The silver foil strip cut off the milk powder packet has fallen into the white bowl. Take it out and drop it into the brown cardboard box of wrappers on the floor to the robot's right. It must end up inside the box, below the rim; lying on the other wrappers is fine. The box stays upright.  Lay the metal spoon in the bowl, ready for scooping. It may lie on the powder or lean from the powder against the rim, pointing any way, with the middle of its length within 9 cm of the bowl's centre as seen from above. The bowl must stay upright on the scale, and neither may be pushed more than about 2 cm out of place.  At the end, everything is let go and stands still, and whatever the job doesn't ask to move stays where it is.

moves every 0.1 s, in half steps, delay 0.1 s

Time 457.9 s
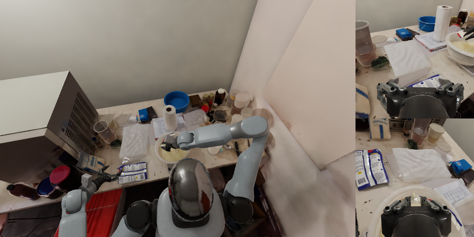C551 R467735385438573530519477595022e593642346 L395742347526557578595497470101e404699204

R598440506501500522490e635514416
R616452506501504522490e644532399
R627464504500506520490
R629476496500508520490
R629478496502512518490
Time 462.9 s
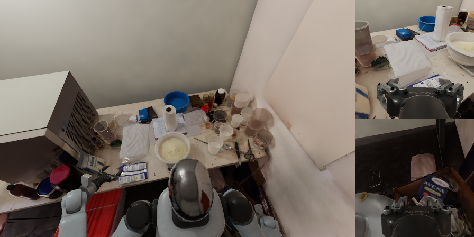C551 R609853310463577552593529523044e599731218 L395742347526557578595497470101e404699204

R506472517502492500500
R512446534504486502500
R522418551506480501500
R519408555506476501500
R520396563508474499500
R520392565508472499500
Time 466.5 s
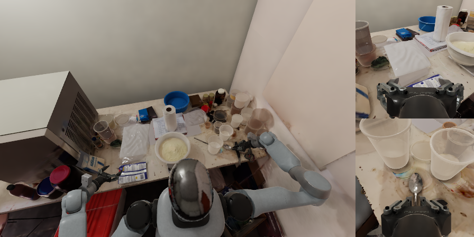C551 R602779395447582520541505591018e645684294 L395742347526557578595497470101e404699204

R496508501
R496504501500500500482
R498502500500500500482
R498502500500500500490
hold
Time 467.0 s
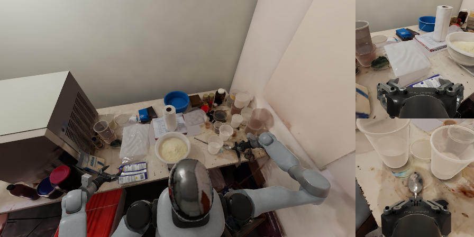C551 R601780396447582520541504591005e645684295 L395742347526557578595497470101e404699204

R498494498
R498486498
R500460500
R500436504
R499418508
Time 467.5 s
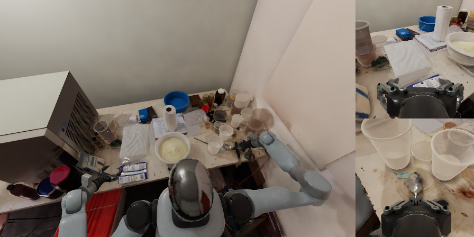C551 R601774395447583519541505591005e645685293 L395742347526557578595497470101e404699204

R499412506
R499446506
R497480506
hold
hold
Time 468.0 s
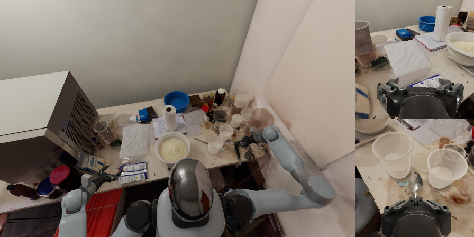C551 R601763395447583520541505591005e645686288 L395742347526557578595497470101e404699204

hold
R511474491501502504496
R522448483505502511496
R524422487506504515496
R521410491508508519496
R486406518510510519496
R454414543508512519496
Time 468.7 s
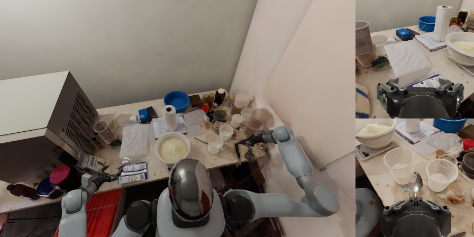C551 R604745393437573526545507589005e646689284 L395742347526557578595497470101e404699204

R414434556506506515496
R396454558505502509496
R383476548
R378484541500498502496
R373496531
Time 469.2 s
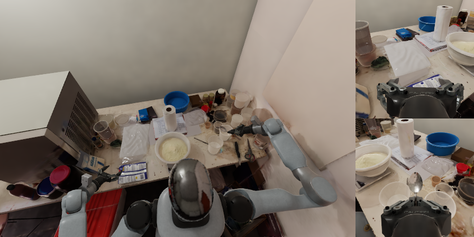C551 R578733407432566532548508587005e644683294 L395742347526557578595497470101e404699204

R372502524498498500496
R369506514496500500496
R368506508494502497496
R367506498495504495496
R366504493495506495496
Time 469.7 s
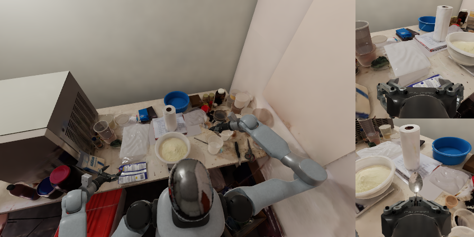C551 R545733413434568532552510585005e639674311 L395742347526557578595497470101e404699204

R367506482495506493496
R368506476495508491496e450444576
R369506464493508491496e438432579
R374504460494510487496
R382508457496512485496
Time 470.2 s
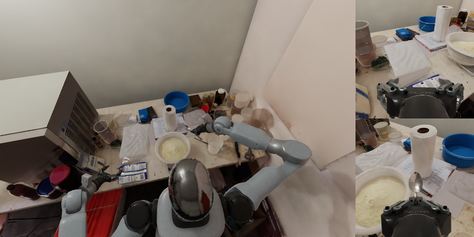C551 R512735407444575535563511577005e624661331 L395742347526557578595497470101e404699204

R387508454496512485496
R412526461494520483496e381412564
R431540471497526479496e364412558
R471558488500516484496
R490566497
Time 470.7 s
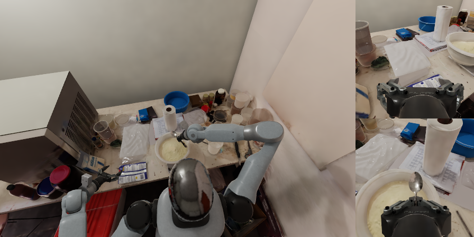C551 R491742399461583540576504565005e601648347 L395742347526557578595497470101e404699204

R504566499
R499554496
R498536498
R500528498e489500507
R498512500e492494501
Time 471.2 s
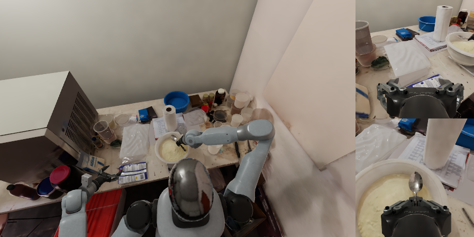C551 R492755399461583540576505565005e597651351 L395742347526557578595497470101e404699204

hold
hold
hold
R501496504500500500514
R503494504500500500510
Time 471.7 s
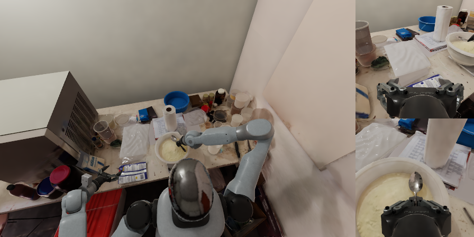C551 R492755399461583540576504565006e597651351 L395742347526557578595497470101e404699204

R505492505500500500519
R507492505500500500512
R513474494500500500514
R518456482500500500508
R524416469500500500505
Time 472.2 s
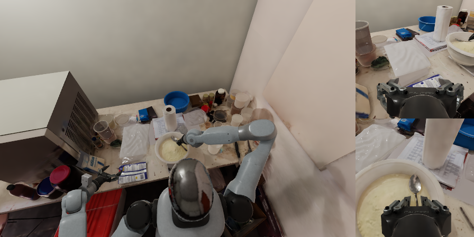C551 R495750398462583540576504565030e600647347 L395742347526557578595497470101e404699204

R529386461e544436425
R524386469e538438424
R521406474
R512452485
R502484498
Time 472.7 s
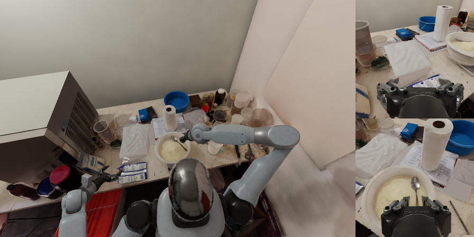C551 R500727391461583540576504565031e607637334 L395742347526557578595497470101e404699204

R502502498
hold
hold
hold
hold
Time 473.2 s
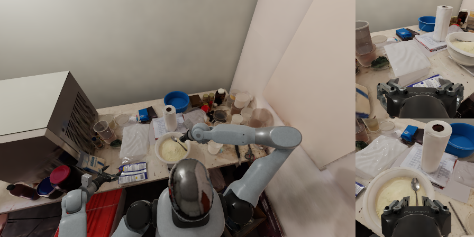C551 R501727391461583540576504565031e608637333 L395742347526557578595497470101e404699204

hold
hold
hold
hold
hold
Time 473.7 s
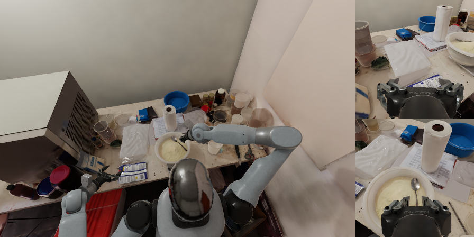C551 R501727391462583540576504565031e608637333 L395742347526557578595497470101e404699204

hold
hold
hold
hold
hold
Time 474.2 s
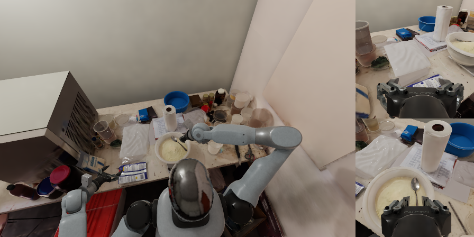C551 R501727391462583540576504565031e608637333 L395742347526557578595497470101e404699204

done
